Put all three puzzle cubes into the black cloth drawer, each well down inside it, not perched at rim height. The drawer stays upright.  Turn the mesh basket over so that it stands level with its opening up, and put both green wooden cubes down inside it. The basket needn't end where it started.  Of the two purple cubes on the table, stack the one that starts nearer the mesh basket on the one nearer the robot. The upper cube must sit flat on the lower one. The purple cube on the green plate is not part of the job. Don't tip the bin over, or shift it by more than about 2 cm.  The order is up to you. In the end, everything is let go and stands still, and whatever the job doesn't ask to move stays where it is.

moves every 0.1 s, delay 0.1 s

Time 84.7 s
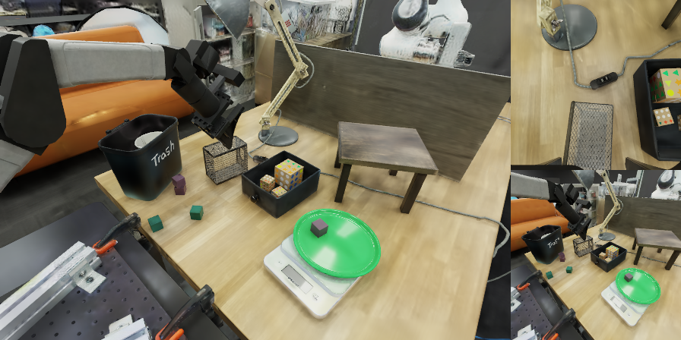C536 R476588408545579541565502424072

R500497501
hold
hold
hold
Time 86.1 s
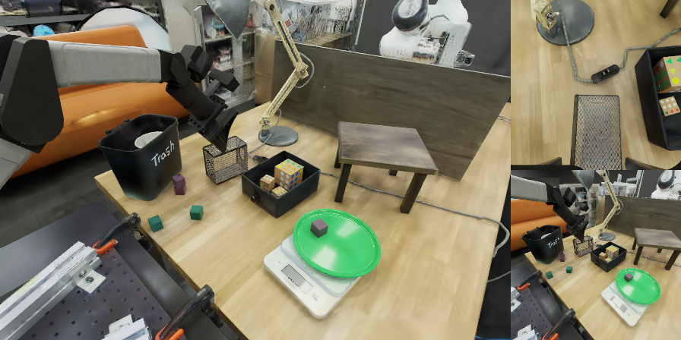C536 R473593407546581536560502420072

R498481497
R497480498503500499500
R497481499503500499500
R498483501503500499500
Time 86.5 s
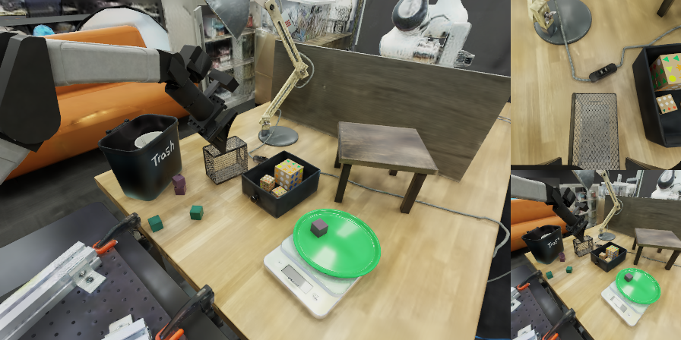C536 R473591406547581536560502420072

R499489501
R499498500
R499504500
R499506499
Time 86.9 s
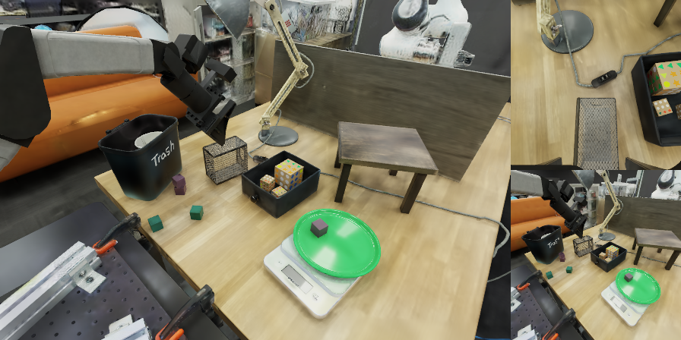C536 R473587407548579538560503420072

R500504500
R500504500
R500503500
R500503500
R500503500
R500503500
R500503500
R500503500
R500503500
R500503500
R500503500
R500503500
R500503500
R500503500
R500510499498499501500
R499517498497499501500
R500519498496499502500
R499523497495499502500
R499525497495499502500
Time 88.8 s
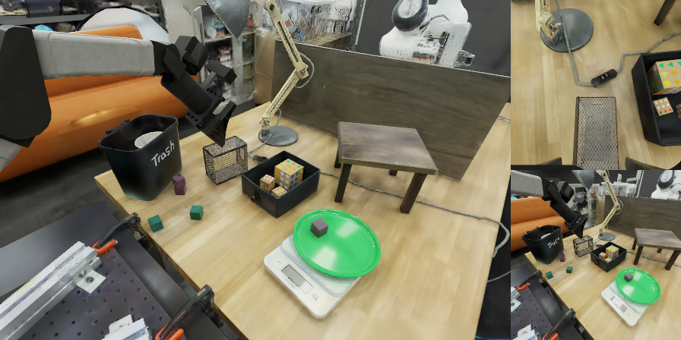C536 R473589406547580537560502420072

R500521497496499502500
R500518497496499501500
R500518497496499501500
R500520497496499501500
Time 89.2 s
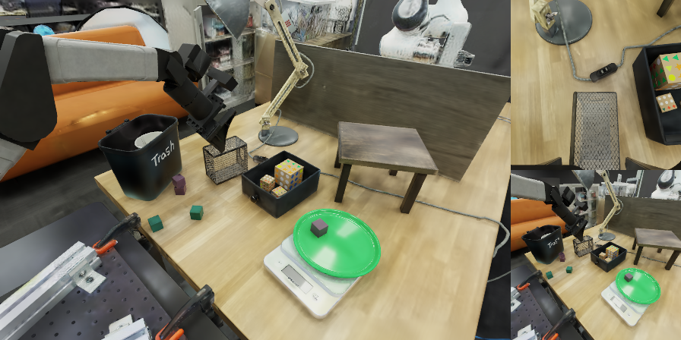C536 R472592406546581536560501420072

R500519497496499502500
R500518497497499501500
R500515498
R500512498
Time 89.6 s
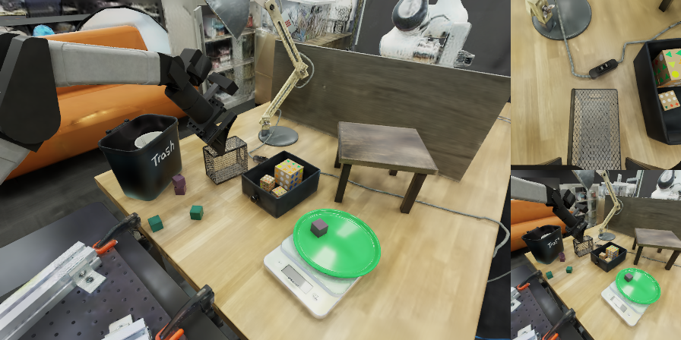C536 R472594406546582535560501420072

R500512497497500501500
R500512497497500501500
R500512497497499501500
R500512497497499501500
R499510498
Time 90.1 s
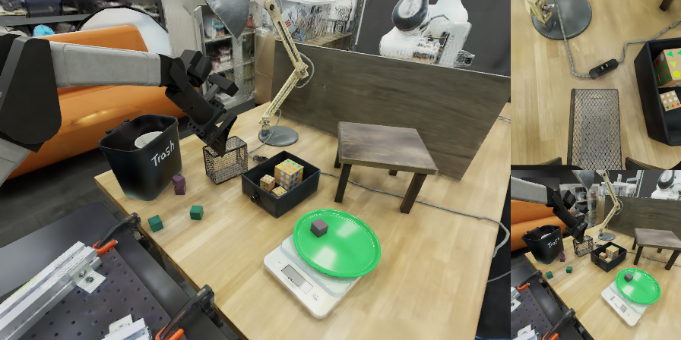C536 R472596406545582534560501420072

R500506498
hold
R501498500
R501497500
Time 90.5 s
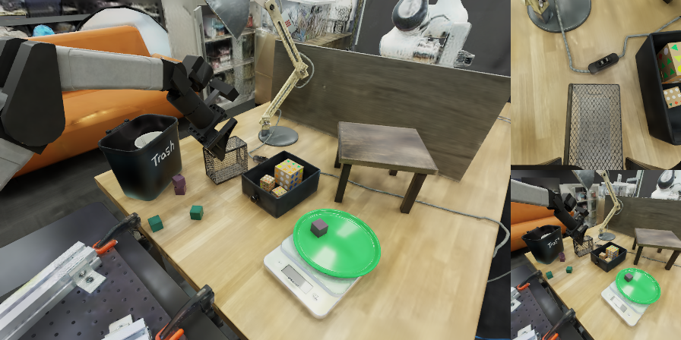C536 R472598405544583533560500420072

R501497501
R501497501
R501497501
R501497502
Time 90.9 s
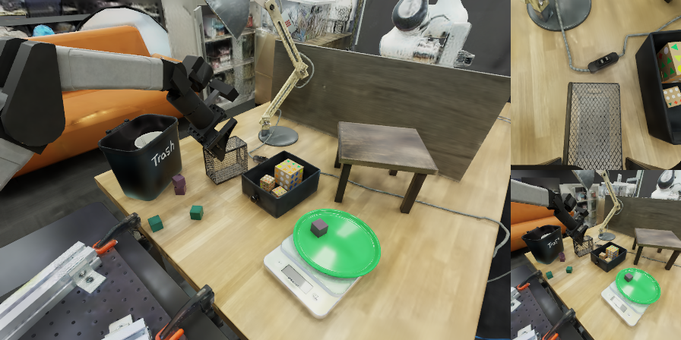C536 R472598405544584533561499420072

R501497502
R501497502
R501497502
R501498502
R501498501
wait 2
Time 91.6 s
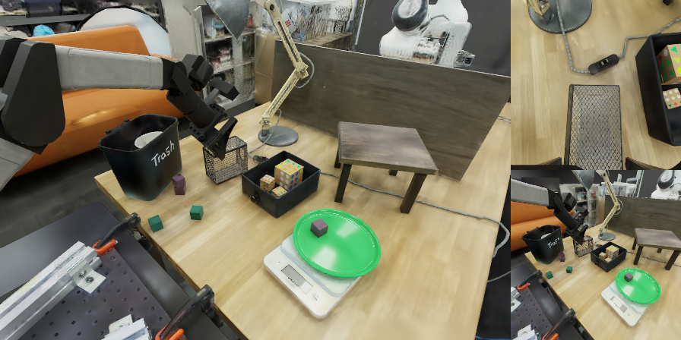C536 R472597406544583533561500420072

hold
R500500500500500500460
R500500500500500500460
R500500500500500500460
R500501500500501500460
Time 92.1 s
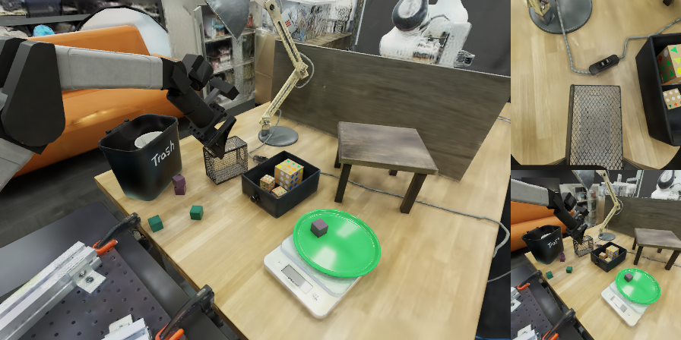C536 R472597406544583534561500421058

R500500499500501500460
R500500499500501500460
R500479499503500499490
R500458499506500497490
R503439494511500500490
R505421490515499503490
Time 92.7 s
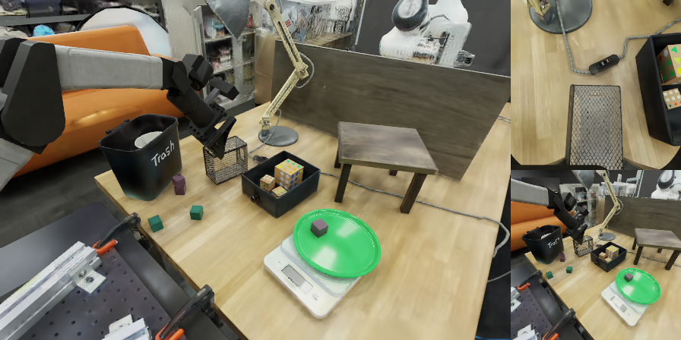C536 R471596405543584534561501421058

R505427493515499502490
R507427480517498503490
R503433469517495505490
R497447459516493508490
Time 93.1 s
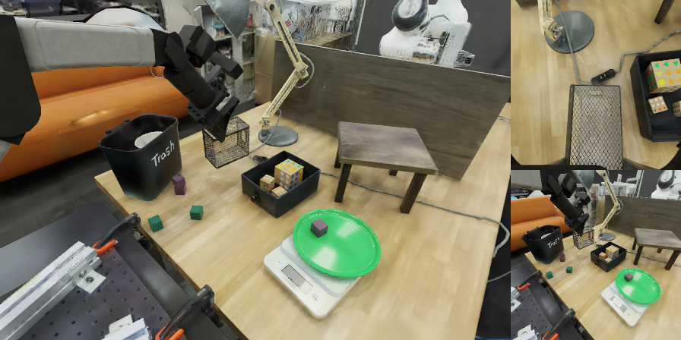C536 R474577398538580547561517423058

R497457457515493507490
R494467456514493507490
R491478457512492507490
R490484457512491507490
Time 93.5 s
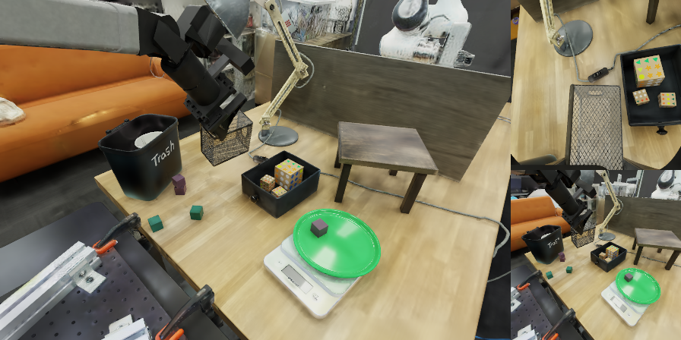C536 R476571384529577557561531427058

R491485457512491507490
R491484469510493504490
R492484470511493503490
R493485467512493503490
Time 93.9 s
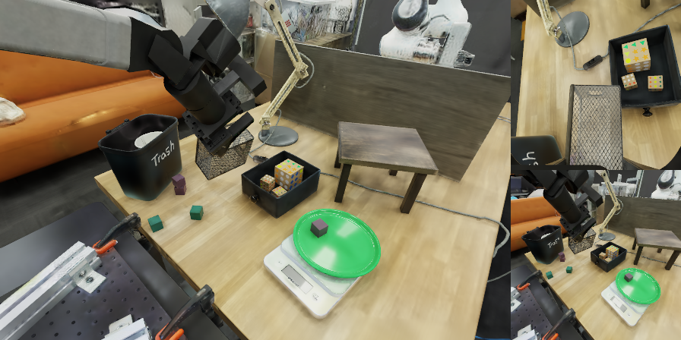C536 R477572373523574563560540431058

R489488461513491505490
R493487469510493503490
R494490470510493503490
R492493468511493504490
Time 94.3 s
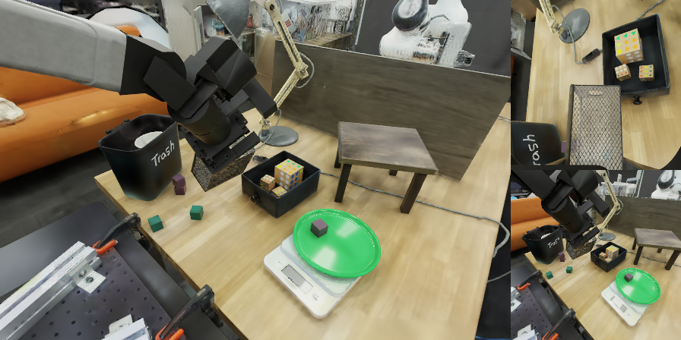C536 R479573362515570569559550436058

R489499463511492506490
R491497469509493504490
R495501472510493504490
R498508474511493504490
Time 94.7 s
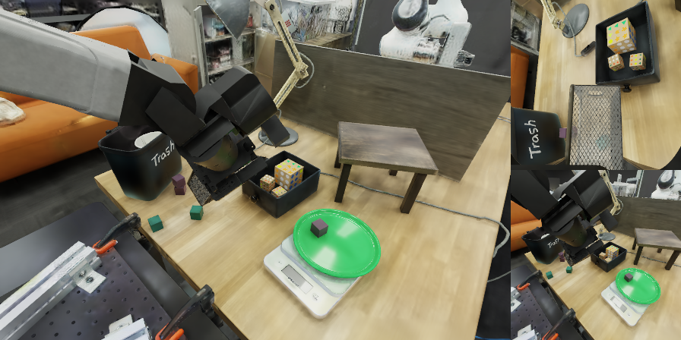C536 R480575351509566575557559442058

R497519472511492507490
R497523476508494508490
R498530478509493509490
R501527482510493508490
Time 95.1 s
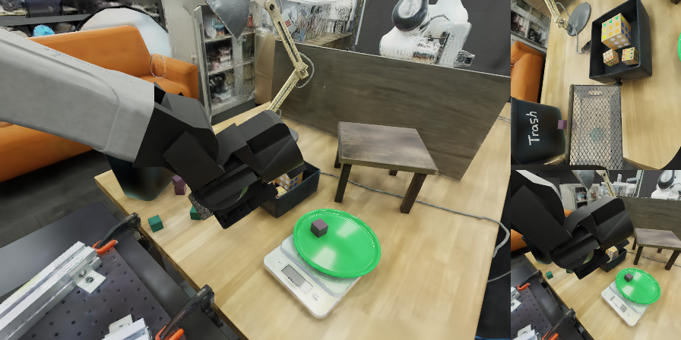C536 R481582342501560580553567449058

R503524485511493507490
R507519490511495504490
R507512496511495502490
R504507500510496502490
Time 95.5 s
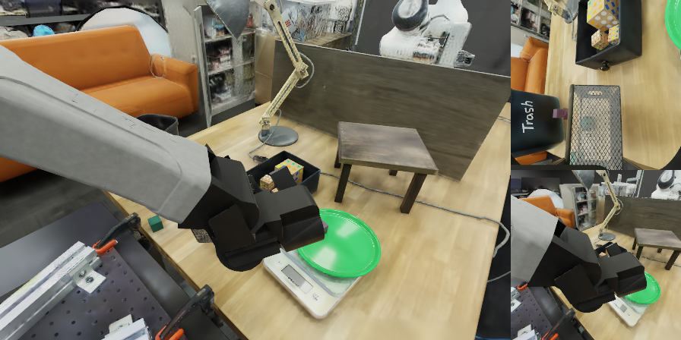C536 R482593337489553584547577457058

R501506502508497502490
R500505501506498502490
R501503501505499502490
R502499501504499500490
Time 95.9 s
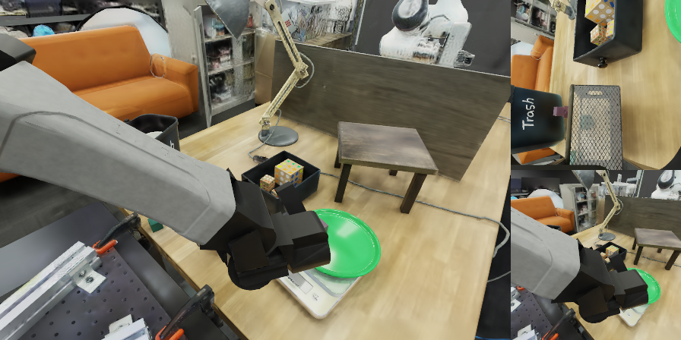C536 R482597338486550586545580461058

R501499501503499500490
R501500501
R500500501
R498501501502500501490
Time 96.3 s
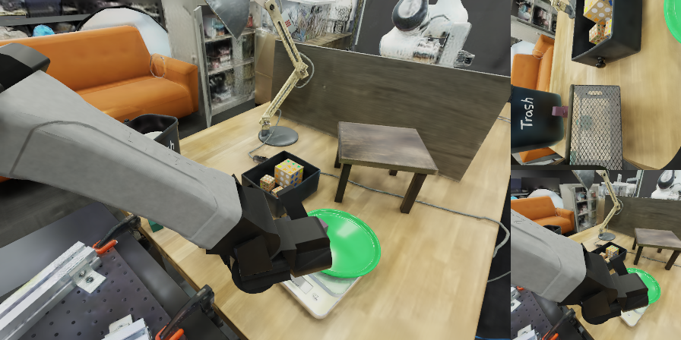C536 R482598338485549586545581461058

R496502501502500502490
R496501501
R497501501
R497499501
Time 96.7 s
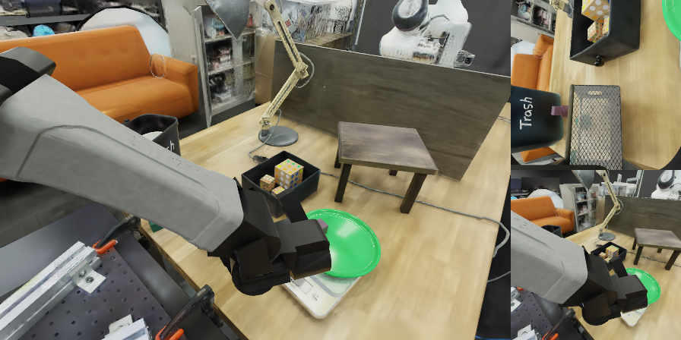C536 R482599338485549586544581462058

R497500501
R497499501
R497499501
R497499501
R497500500
R497501500
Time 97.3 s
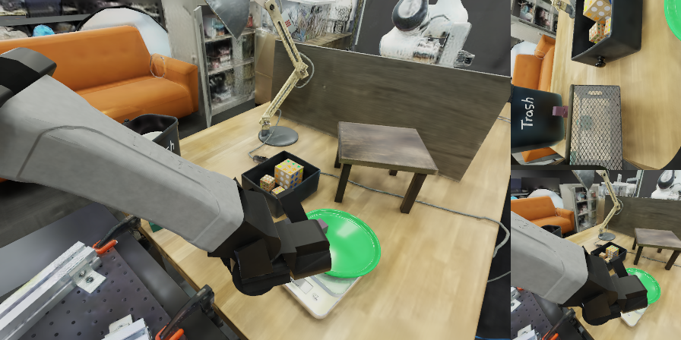C536 R482598338485548587544581463058

R497501499
R497502499
R498501499
hold
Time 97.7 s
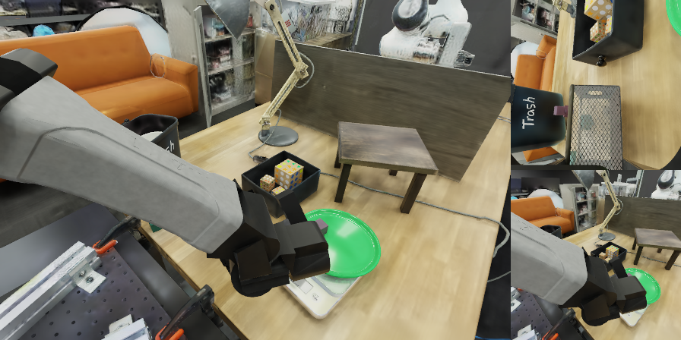C536 R481599338484547587544582463058

hold
hold
R500500500500500500517
R500500500500500500517
R500500500500500500516
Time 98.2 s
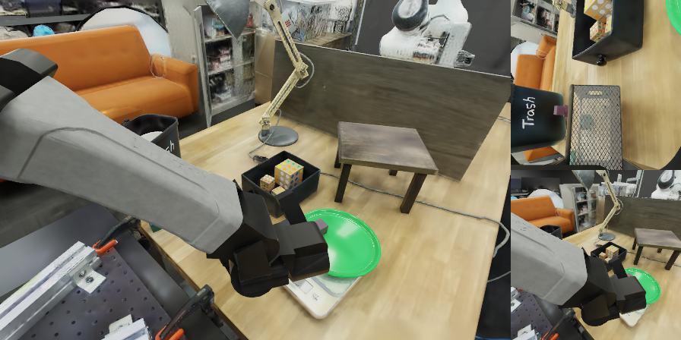C536 R481598338484547587543582464075

hold
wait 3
R502506498
R504511496
R505515495
